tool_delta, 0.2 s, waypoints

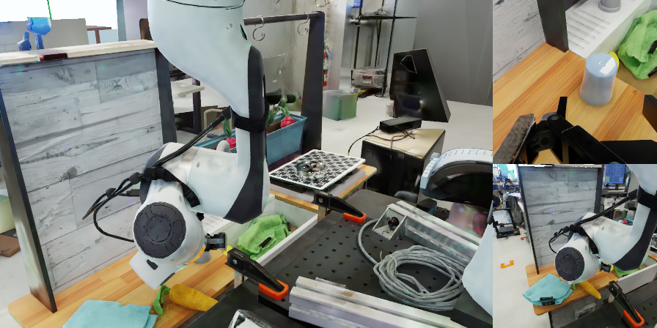R -108 480 719, 1 60 80, 100 -1 0, 74. Camera 554, 0 38 92, 100 0 0

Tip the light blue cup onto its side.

R503501498500499502501
